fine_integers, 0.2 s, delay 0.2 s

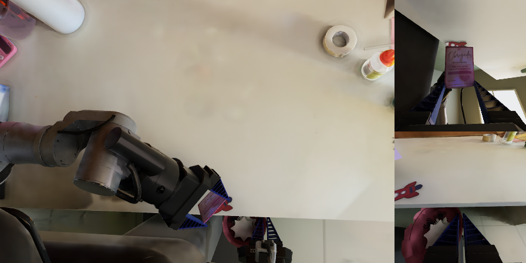R 26 -250 -48, 85 1 -53, 1 -100 0, 11. L 67 -140 123, -39 -50 -77, 77 -63 2, 69. Camera 176 -210 842, 7 15 -99, 1 -99 -15
2585,-24961,-4782,-27468,-69,-15154,1139,6698,-13969,12341,24456,11510,-8601,6937

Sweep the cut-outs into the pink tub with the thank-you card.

2561,-24040,-4790,-27466,-59,-15171,0,6859,-13319,11088,23573,11201,-9923,2965
